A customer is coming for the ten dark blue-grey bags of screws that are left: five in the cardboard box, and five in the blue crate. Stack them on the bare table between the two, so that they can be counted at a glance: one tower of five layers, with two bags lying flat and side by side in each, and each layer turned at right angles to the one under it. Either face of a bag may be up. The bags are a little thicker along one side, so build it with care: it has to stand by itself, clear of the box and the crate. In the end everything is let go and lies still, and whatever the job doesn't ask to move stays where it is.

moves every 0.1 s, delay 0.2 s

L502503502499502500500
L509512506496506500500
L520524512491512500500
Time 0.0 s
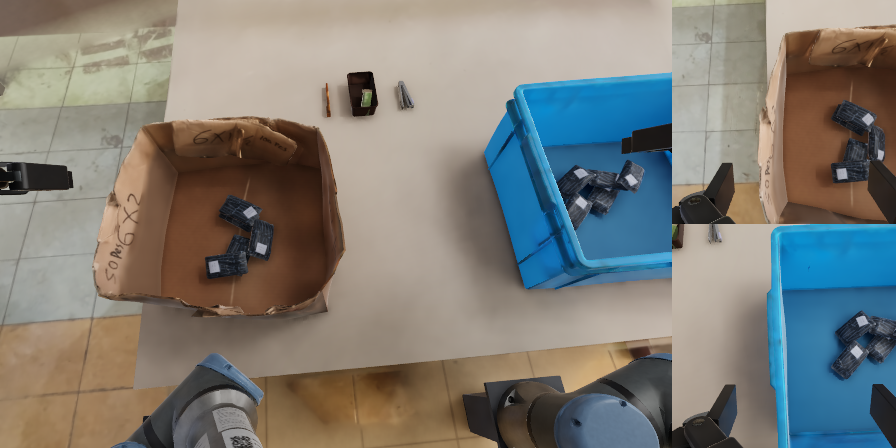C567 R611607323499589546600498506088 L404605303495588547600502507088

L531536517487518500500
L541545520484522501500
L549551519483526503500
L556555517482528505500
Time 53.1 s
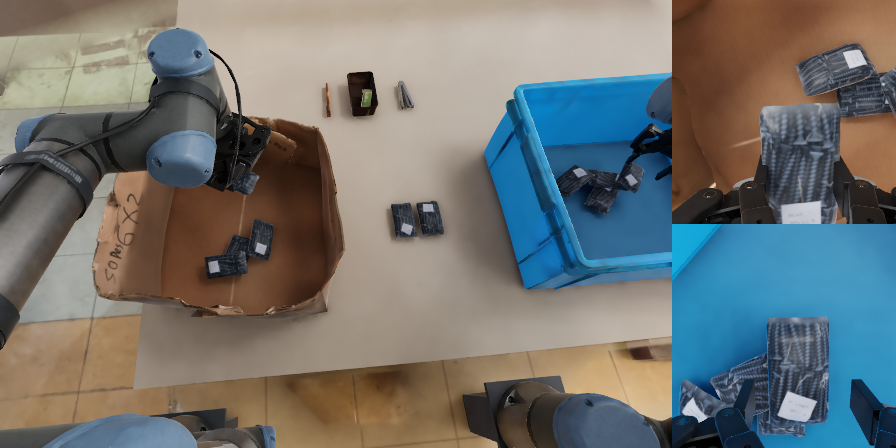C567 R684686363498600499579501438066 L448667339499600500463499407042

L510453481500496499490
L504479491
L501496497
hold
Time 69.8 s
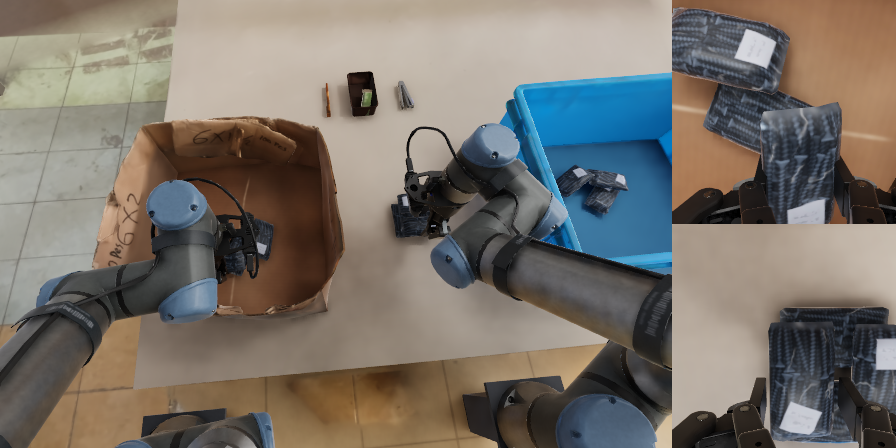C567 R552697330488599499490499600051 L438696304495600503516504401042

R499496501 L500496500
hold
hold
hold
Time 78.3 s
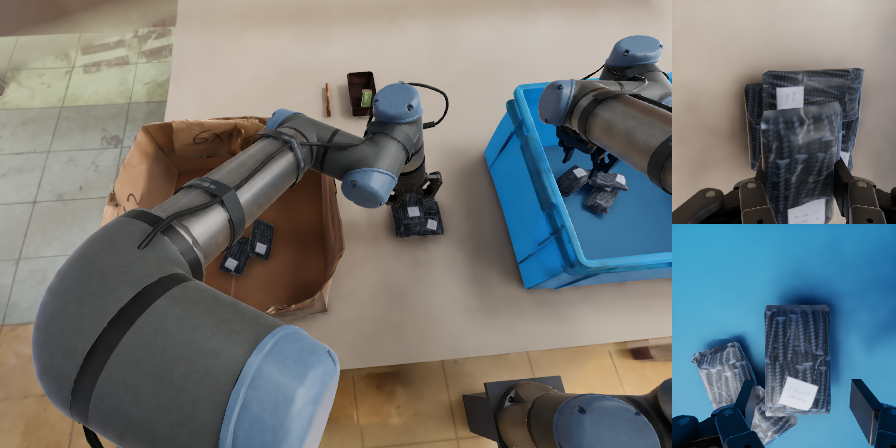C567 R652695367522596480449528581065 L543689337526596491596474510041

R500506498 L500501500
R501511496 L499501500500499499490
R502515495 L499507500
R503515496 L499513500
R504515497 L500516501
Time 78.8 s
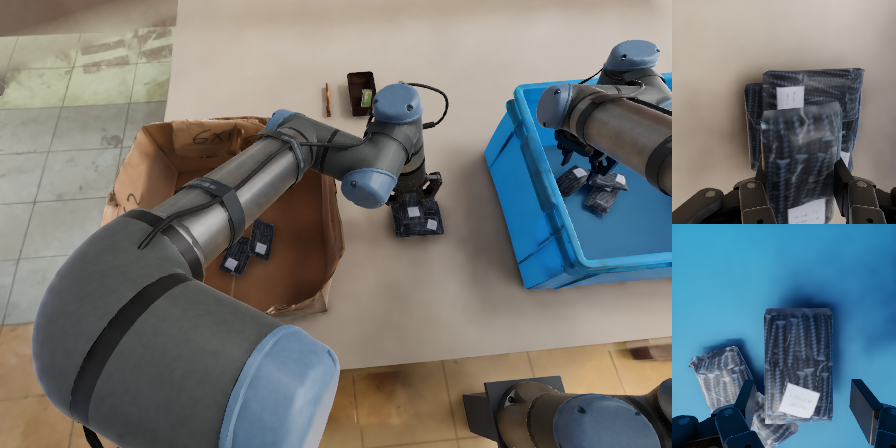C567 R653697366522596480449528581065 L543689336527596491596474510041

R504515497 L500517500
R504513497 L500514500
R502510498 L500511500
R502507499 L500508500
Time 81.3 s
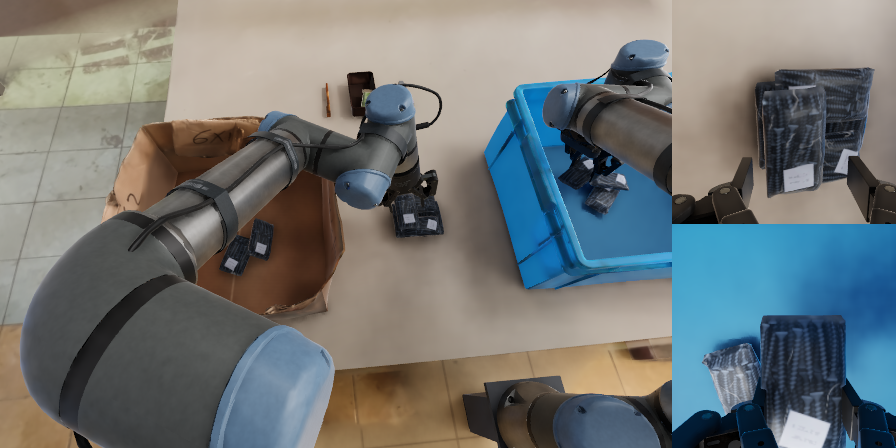C567 R654695365522595480449529581047 L541689336527596491596474511065

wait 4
L495491500501501500500
L480469502502502502500
L459439501504504505500
L439415496505506508500
L428401486506508509500
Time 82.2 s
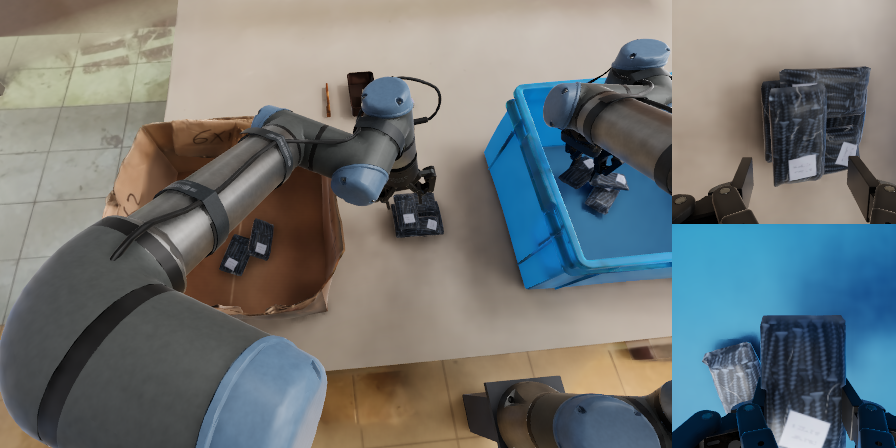C567 R654694365522596480449528581047 L537682337526596492596475509065

L424401476505508509500
L428410469504507508500
L440429468503506507500
L461455476502504505500
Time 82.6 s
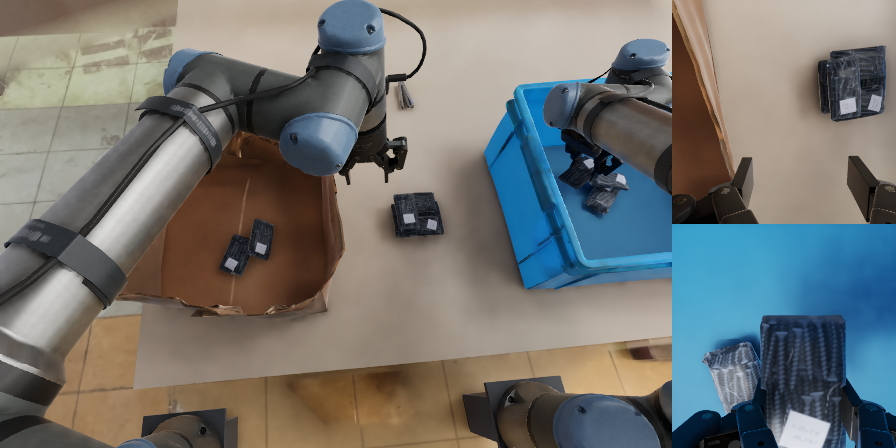C567 R654694365522596480449528581047 L511647330514599496599486498065

L483480488501502502500
L496496497
L500500500
hold
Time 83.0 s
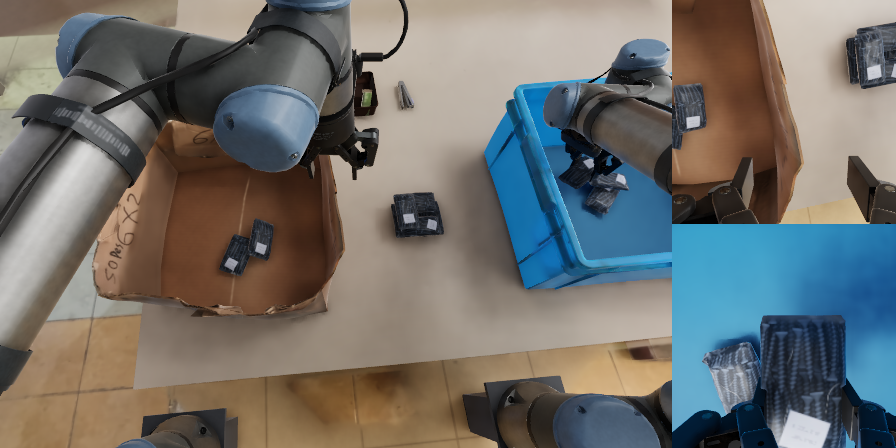C567 R654694365522596480449528581047 L498632322509600498599491494065

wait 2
L496506502
L484520507500501501500
L467540511501503501500
L449559512502505502500
L436573507502506503500
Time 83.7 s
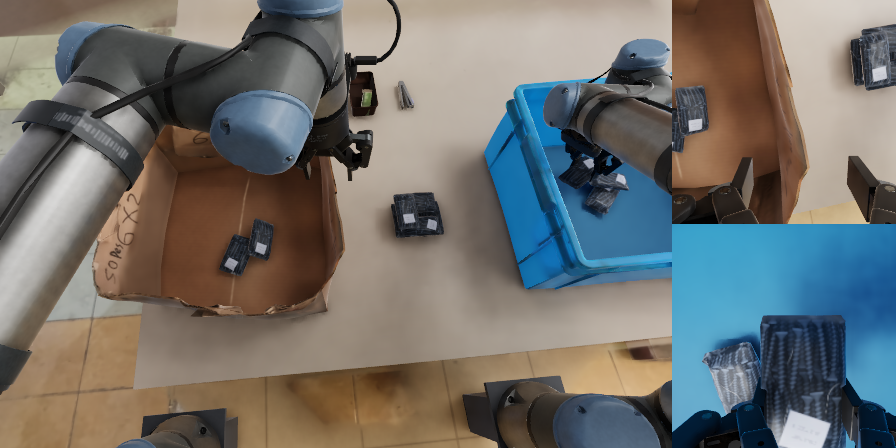C567 R654694365522596480449528581047 L495636324509600498599491493065

L427582499502507503500
L423585488502507503500
L424584477501507503500
L431577467501507504500
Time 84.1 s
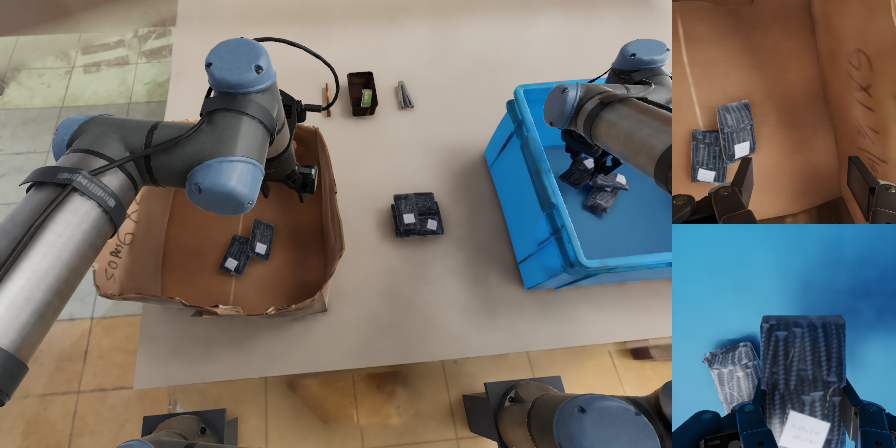C567 R654694365522596480449528581047 L475659326506600500599494486065

L441568460500507504500
L453555459500506503500
L466541465500504502500
L480525477
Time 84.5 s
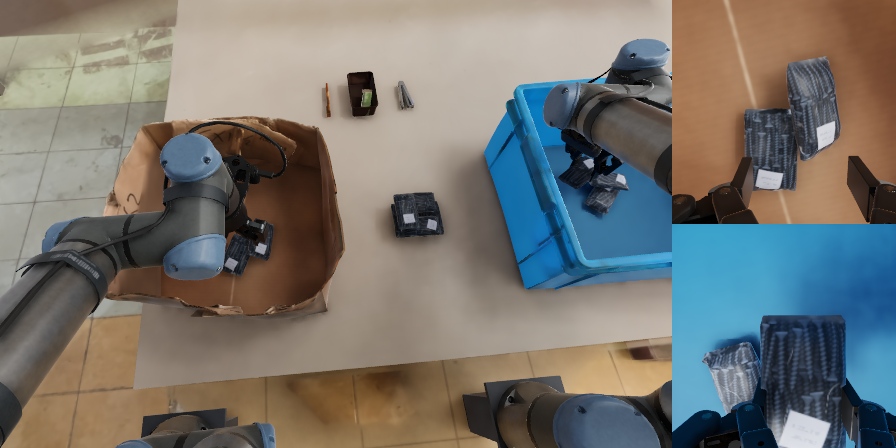C567 R654694365522596480449528581047 L448690313501600501597499476065

L492511490
L498503498
hold
hold
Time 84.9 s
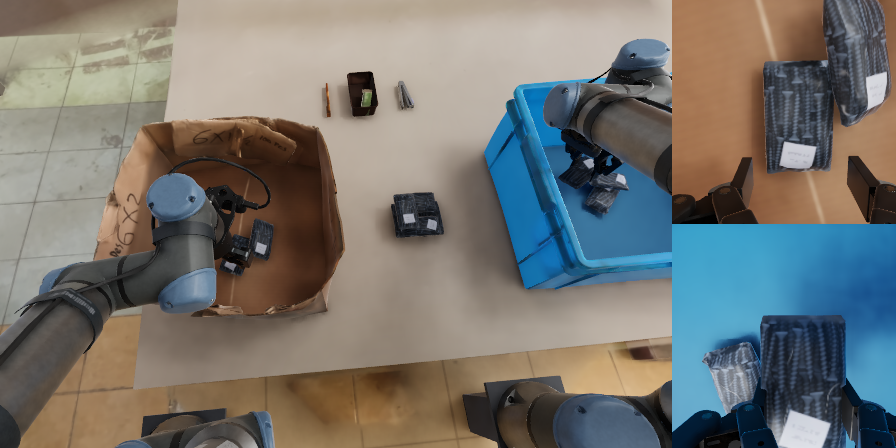C567 R654694365522596480449528581047 L441698305500600501596500474065

hold
R498493502500499500490
R495473506499495502490
R490445509498491504490
R486419508497487505490
R483404503496485506490
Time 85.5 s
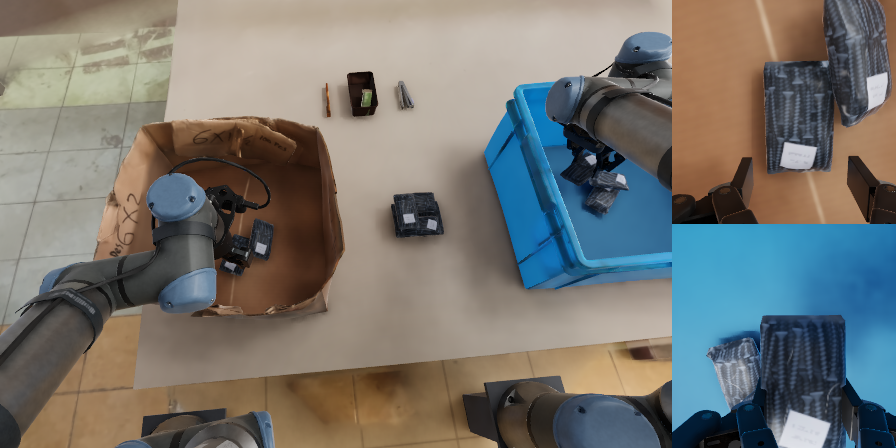C567 R653689366521596480446528579047 L441699305500600501596500474065

R482398495496484506490
R483404488497486506490
R486420485498488505490
R491448488498492503490
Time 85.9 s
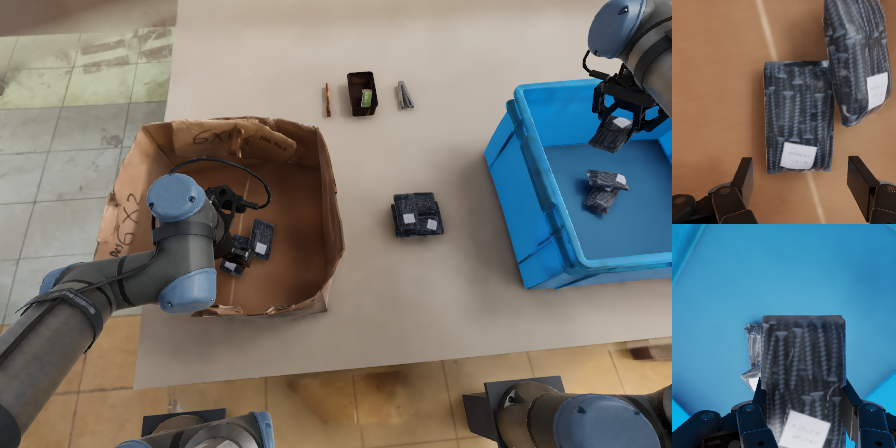C567 R648659367518596479432528568047 L441699305500600501596500474065

R496477494499496502490
R499495498
hold
hold
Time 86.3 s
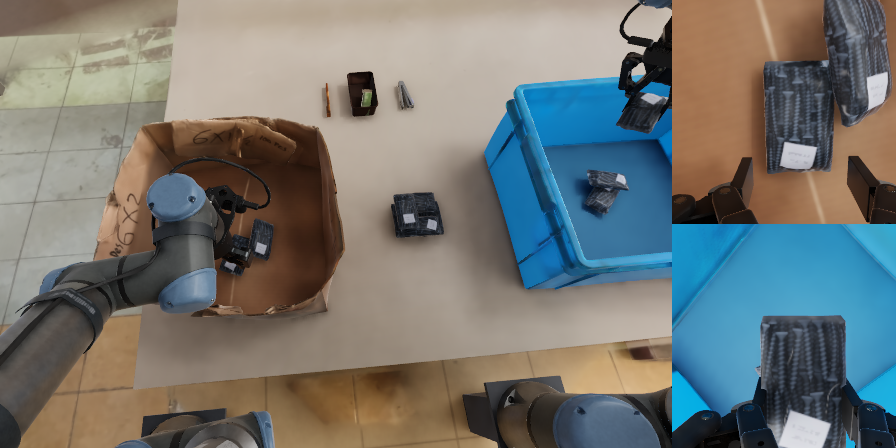C567 R645637363516596479424526559047 L441699305500600501596500474065

hold
R485501499499497501490
R446500497499491504490
R398500490498482508490
R366500477497476510490
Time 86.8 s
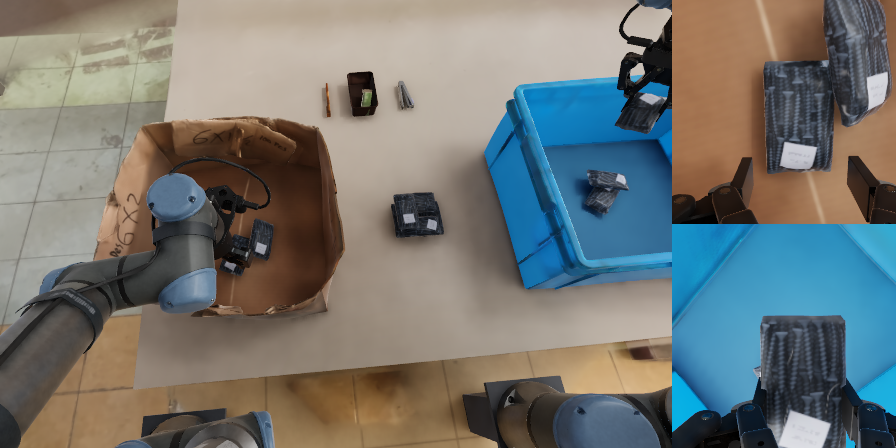C567 R641637362516597479422525558047 L441699305500600501596500474065

R363500464495473511490
R383500458495476509490
R423500467496484507490
R465500483498493503490
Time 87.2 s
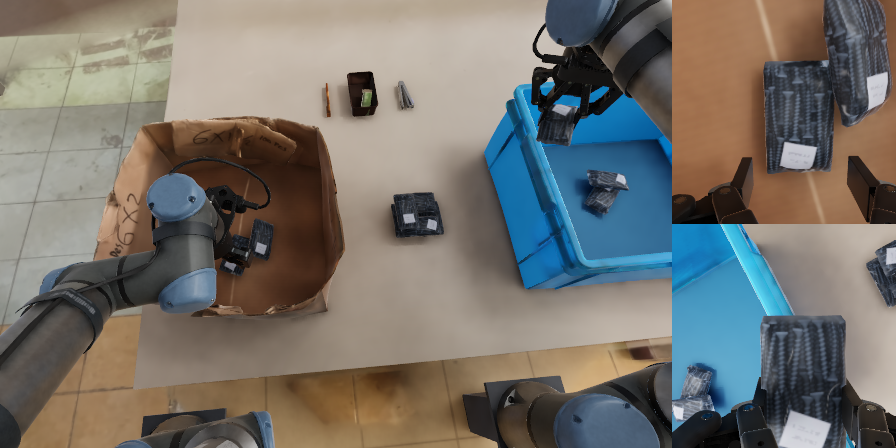C567 R597637353510597478407517531047 L441699305500600501596500474065

R492500496
hold
hold
hold
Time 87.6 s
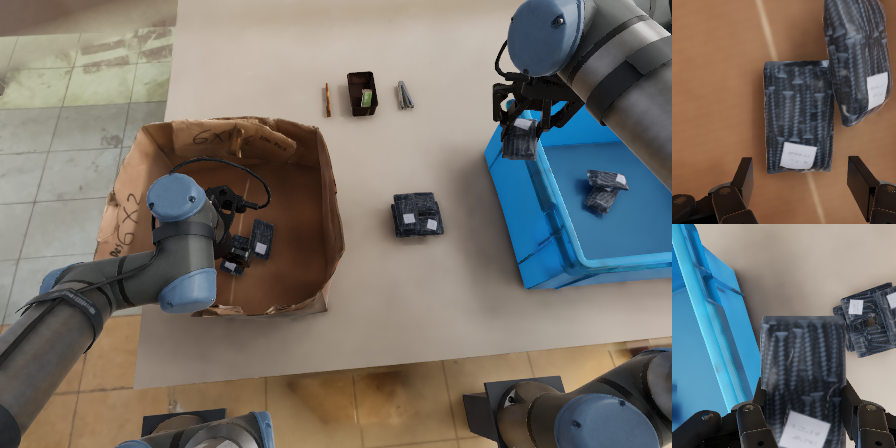C567 R583637346508597477403513521047 L441699305500600501596500474065

R496507501500499500490
R485527503500495502490
R471554504499491504490
R460577502499487506490
R456589496498485507490
R458591487498484507490
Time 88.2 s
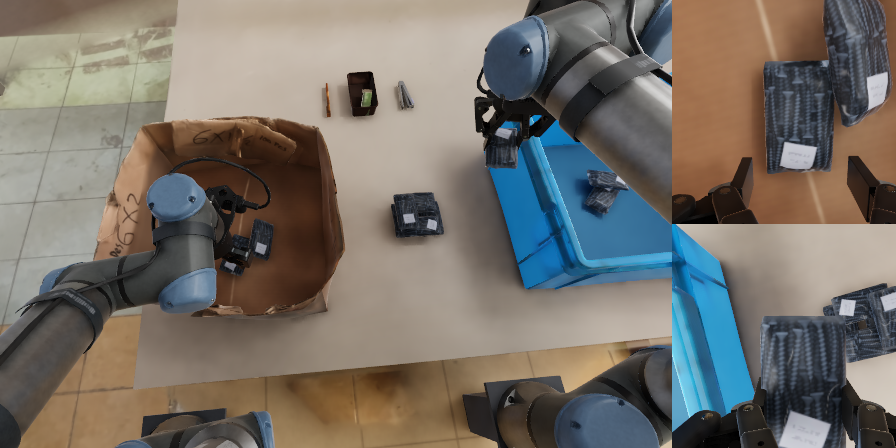C567 R578645347507597477402511516047 L441699305500600501596500474065

R464584481498485506490
R473568480499488505490
R483543485499492503490
R493519492499496502490
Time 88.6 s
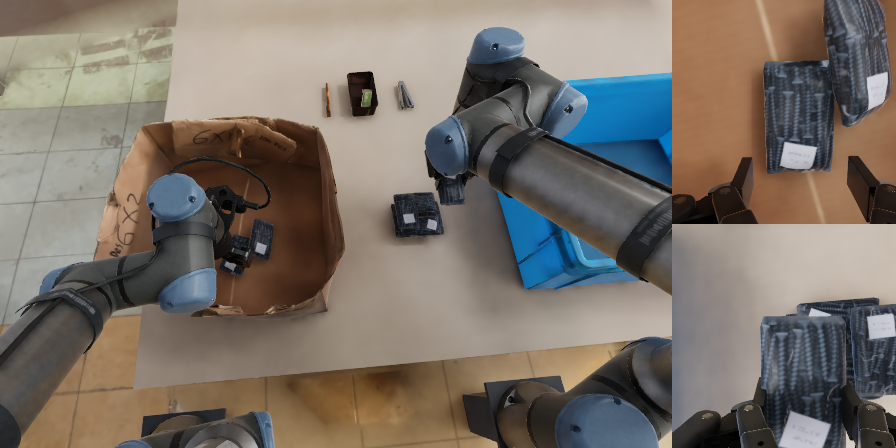C567 R562680343503597476400502495047 L441699305500600501596500474065

R498505497
hold
hold
hold
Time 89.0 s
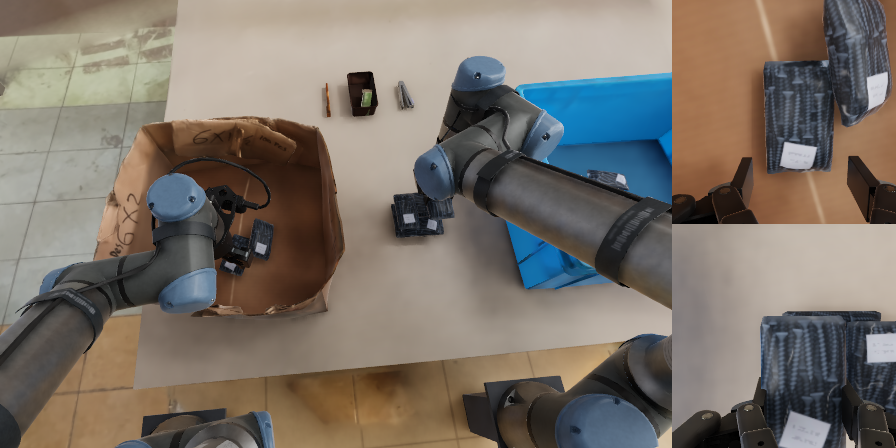C567 R559688340502597476401499490047 L441699305500600501596500474065

R500502499500501499490 L501505501498500499500
R501502499 L502510502497500497500
R501508499 L502515502497500497500
R500513500 L501515501
R500517500 L501516501
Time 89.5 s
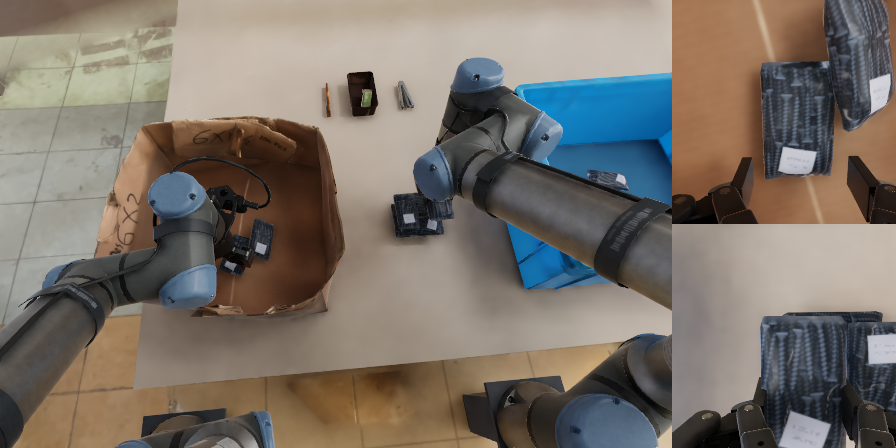C567 R559688340503597475400500491047 L441701306502600498596498474065

R500516500 L501516500
R500514500 L501514500
R500510500 L501510499
R500507500 L501507500
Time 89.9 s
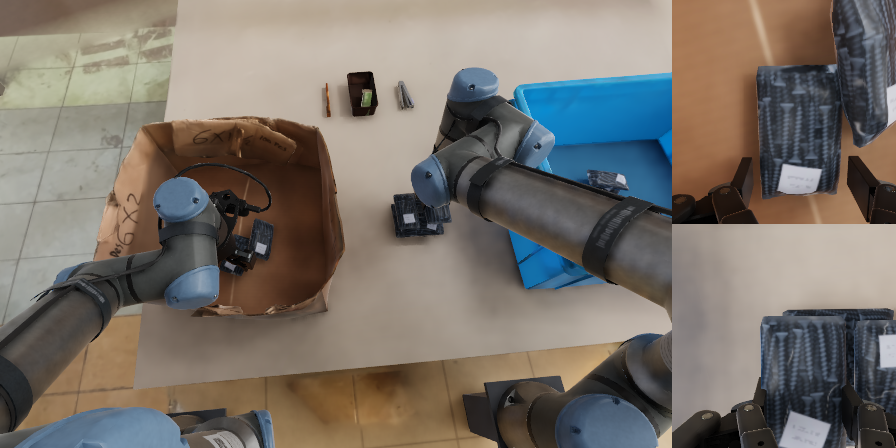C567 R559694340503597476400500491047 L441707306503600498596497474065

R500504500 L500503500500500500491
R500502500 L500500500500500500491
R500500500499500500514 L500497500500500500460
R500500500499500500508 L500497500500500500460
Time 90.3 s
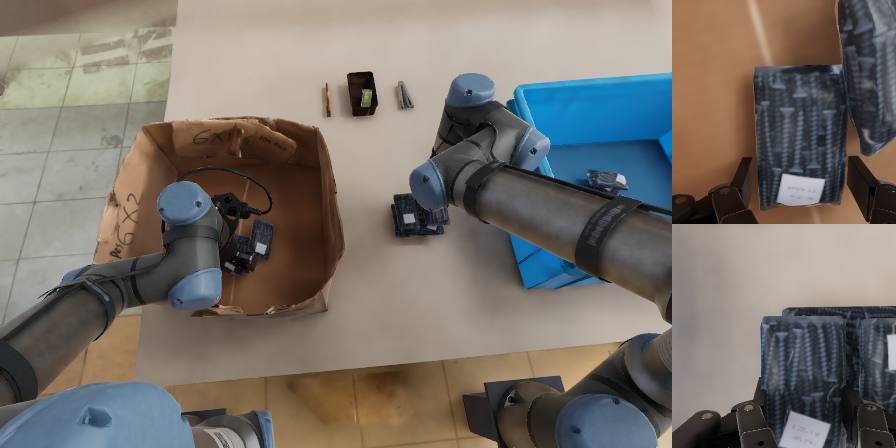C567 R559696340503597475400500491047 L441709306503600498596497474061

R500500500499500500508 L500498500500500500460
L500498501501500500460
R500494500 L495498501501500500460
R500490500 L490498502500500500460
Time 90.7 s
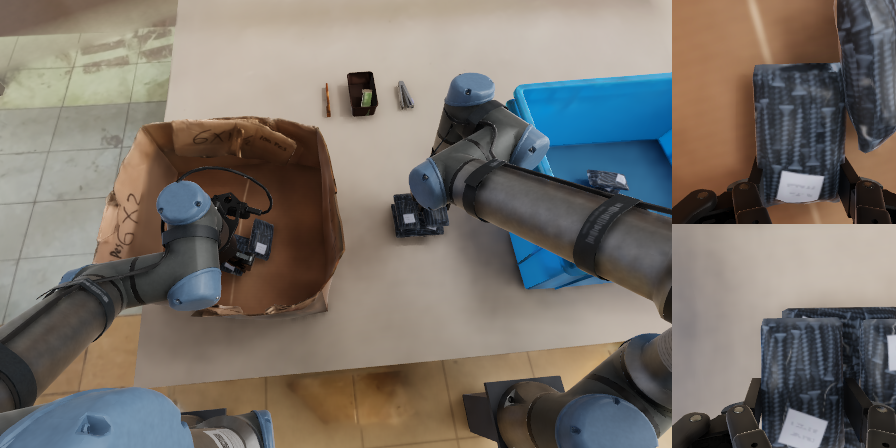C567 R559696339503597475400500491056 L441709305503600497596497474048

R500486500 L487498501
R500487501 L488498501
R500488501 L490498501
R500490501 L491498501
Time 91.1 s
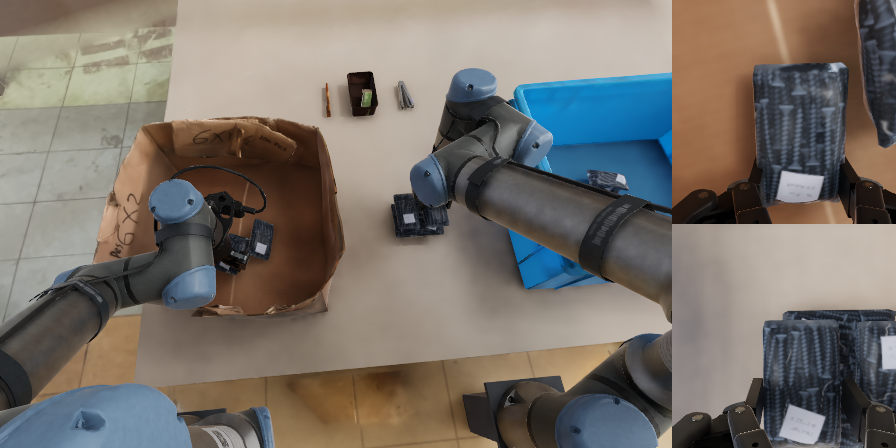C567 R559694339503597474400500491055 L439708306503600498596497474048

R500493500500500500510 L495496501
R500495500500500500510 L498494501
R500496500500500500509 L501492501
R500496500 L501492500
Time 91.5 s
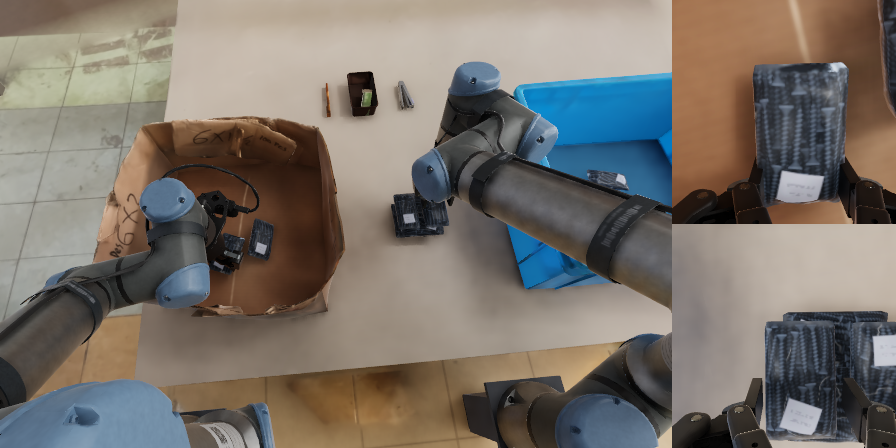C567 R559691339503597474400500491060 L435707306503600497596497474048

R500497500 L501493500
R500497501 L501494500
R500498501 L501495501
R500497501 L500495501
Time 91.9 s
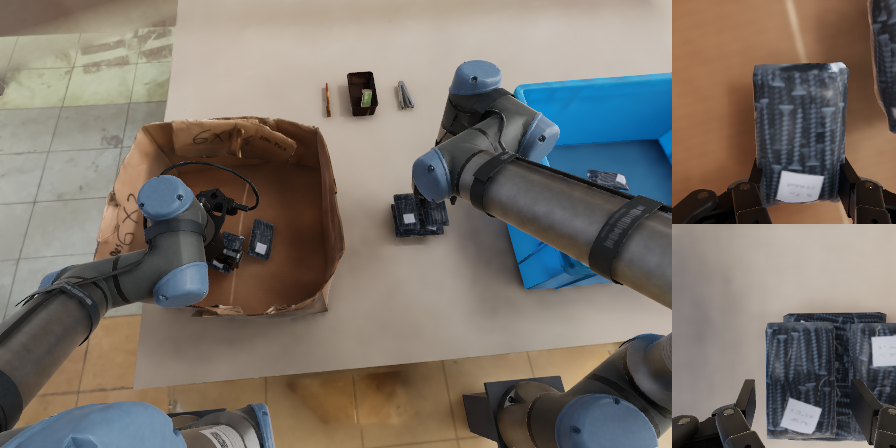C567 R559690339503597474400500491065 L436705306503600497596497474048

R500498500 L500495501
R500498500 L500495501
R500498500 L500496501
R500498500 L500497500
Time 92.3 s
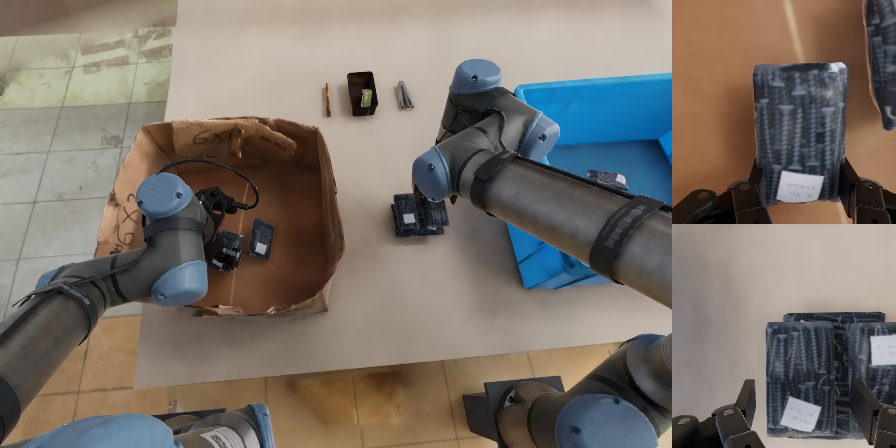C567 R559689340503597474400500491065 L436703306503600497596497474048

R500498500 L501497500
L501496500
R500499500 L501496500
R500499500 L500496501
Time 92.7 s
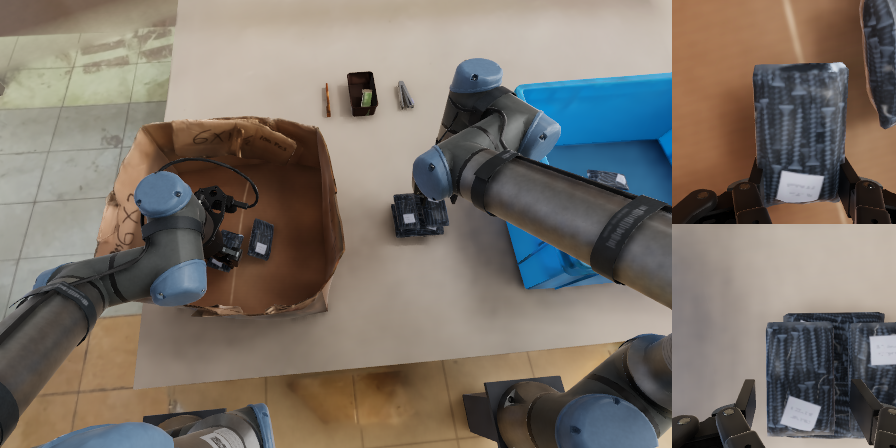C567 R559689339503597474400500491065 L436702306503600497596497474048

R500498500 L500497501
L500497501
L500496500
L501496501
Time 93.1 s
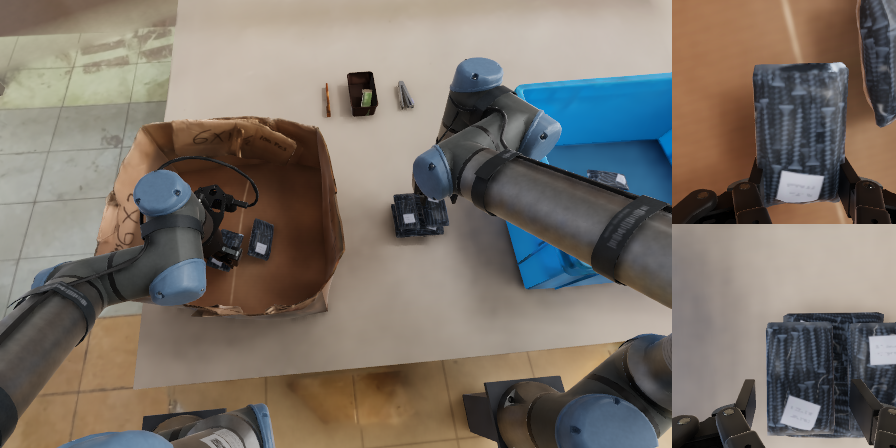C567 R559688339503597474400500491065 L436701306503600497596497474048

L501497501
hold
hold
hold
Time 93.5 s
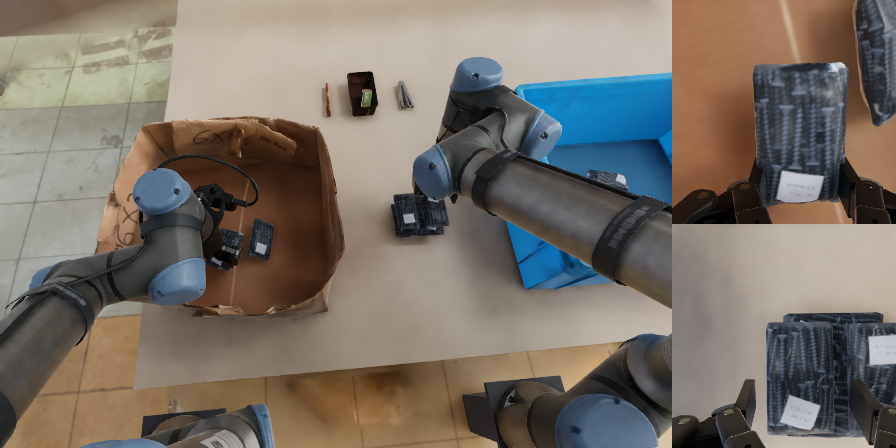C567 R559688339503597474400500491065 L436700306503600498596497474048

hold
R503493503501503500500
R514475512502511498500
R531450522504522496500
R549426528505532494500
R563409525506538493500
R572400516507541493500
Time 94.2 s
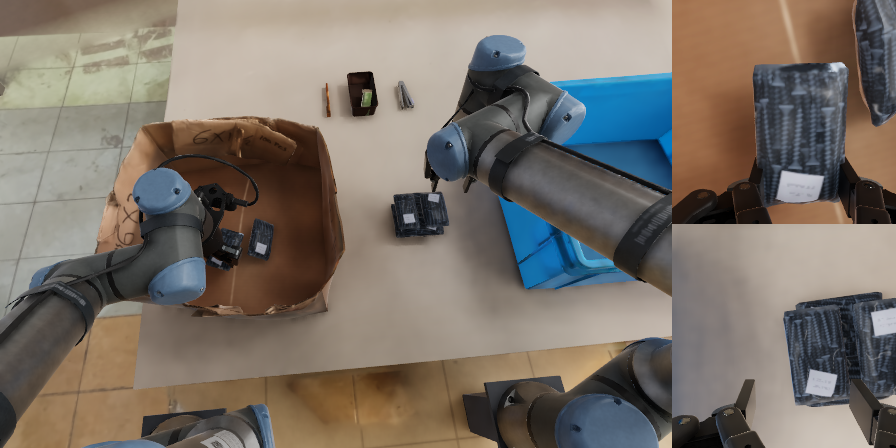C567 R566677345502597477400504508065 L436700306503600498596497474048

R574401505507541493500
R570410494506537494500
R557428489504530495500
R537454489503520497500
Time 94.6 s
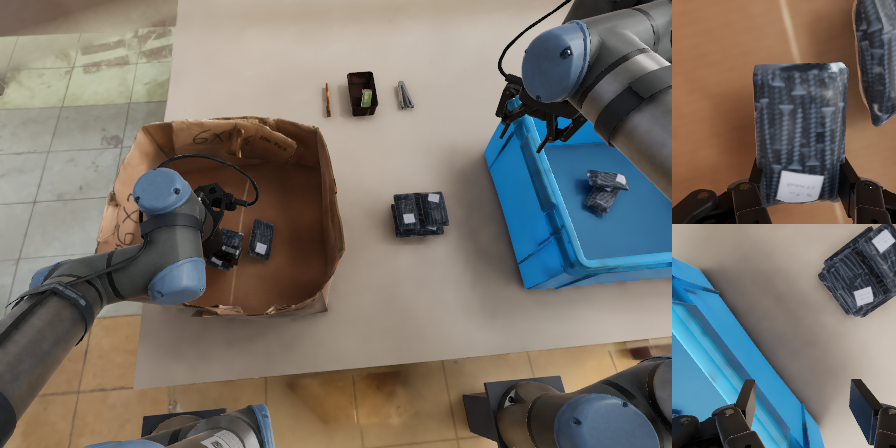C567 R592641350500599485418509556065 L436700306503600498596497474048

R516480495501509498500
R504496499
hold
hold
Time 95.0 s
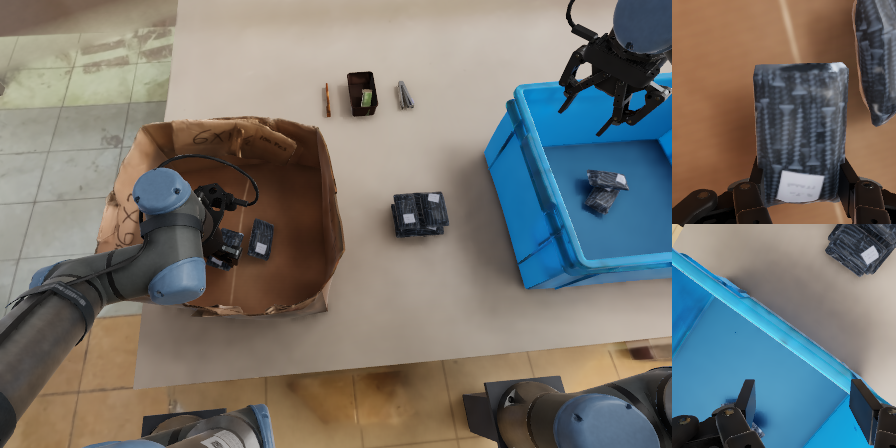C567 R604625347501599488433509574065 L436700306503600498596497474047

hold
R504506504500502500500
R517519515501508500500
R539539530502516500500
R562559540503524500500
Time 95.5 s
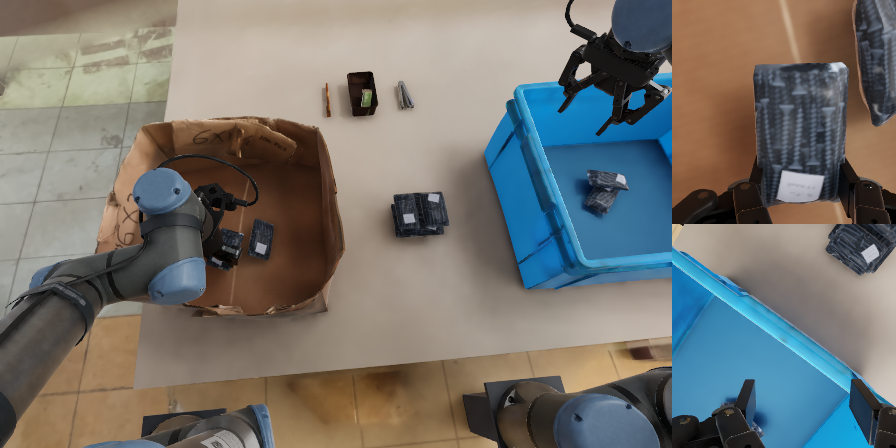C567 R605627348501599488434509575065 L436700306503600498596497474047

R583575541504530499500
R599587534504534499500
R610593522505536499500
R614593507504535499500
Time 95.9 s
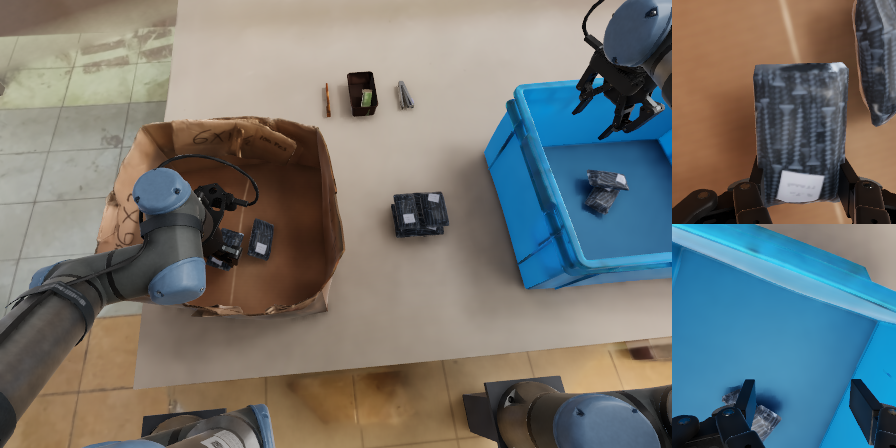C567 R624644361499600492455506589065 L436700306503600498596497474047

R608587492504533499500
R594576482503529499500
R573560479503523499500
R546538484501514499500
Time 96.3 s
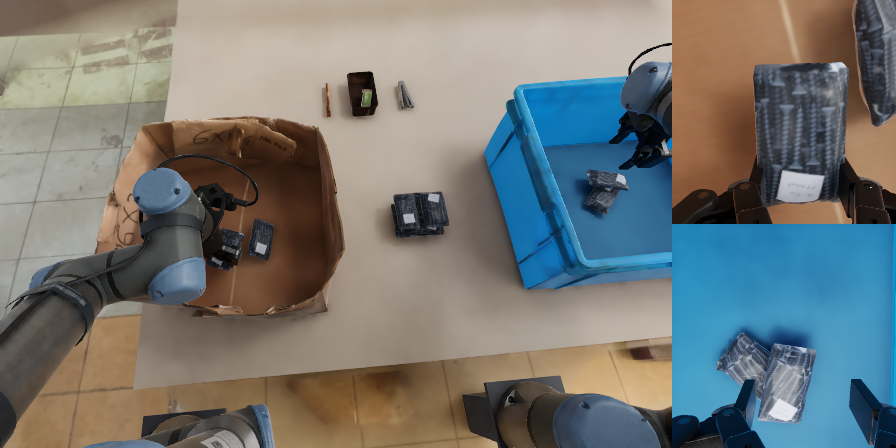C567 R668681365498600500502500600065 L436700306503600498596497474047

R520517492500506499500
R504505497
hold
hold
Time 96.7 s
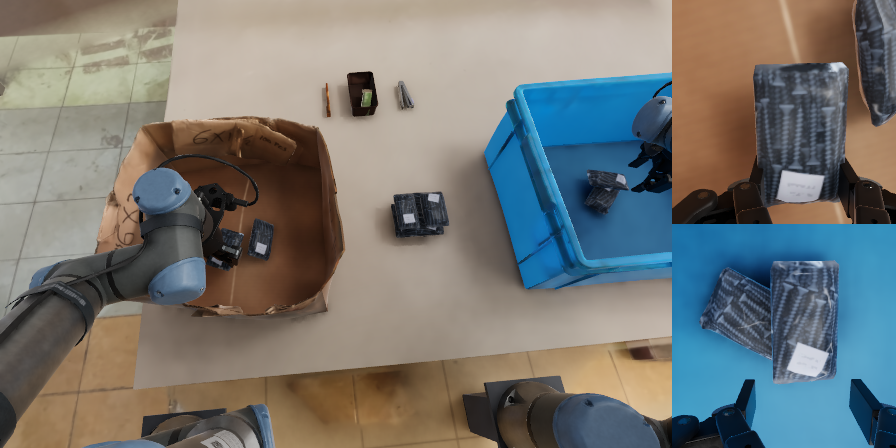C567 R684694361499600502519499598065 L436700306503600498596497474047

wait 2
L502496504
L510486515501504500490
L522471530501509500490
L536455541501514500490
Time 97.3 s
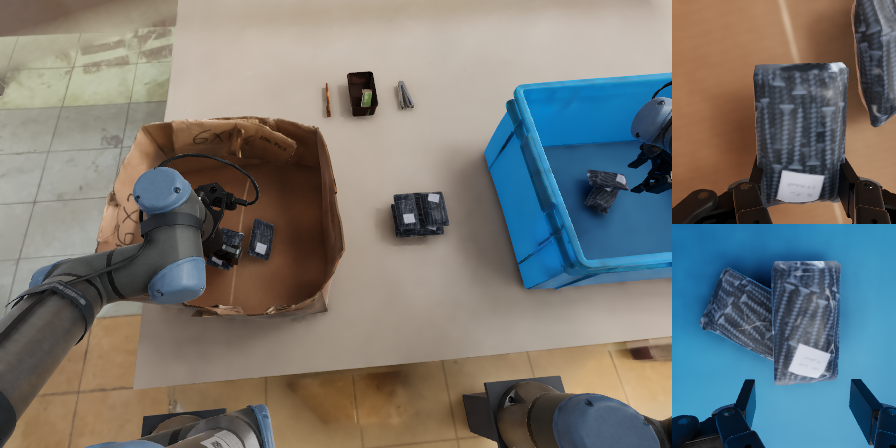C567 R684694361500600501519499598065 L437699307502600498596497473047

L551440547500517500490
L565428545500520499490
L576420538500521499490
L582415527501521499490
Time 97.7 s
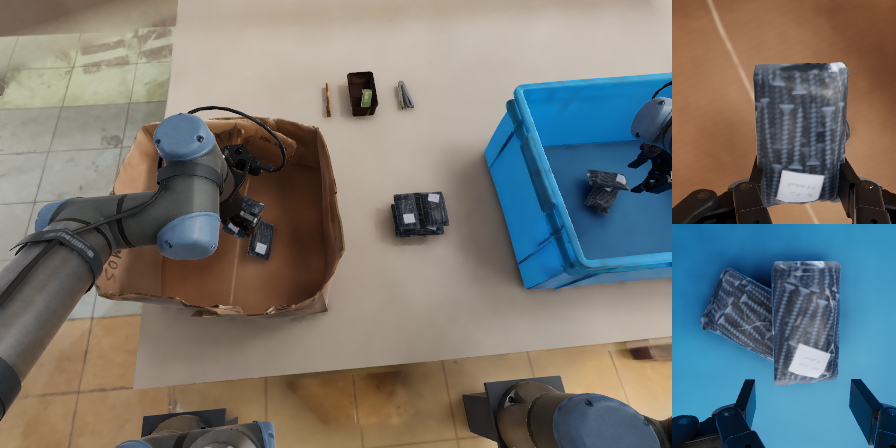C567 R684694361500600501519499598065 L451682322502600498590497457047

L583415514501521499490
L578419502501519499490
L568430493500517499490
L552446489500513499490
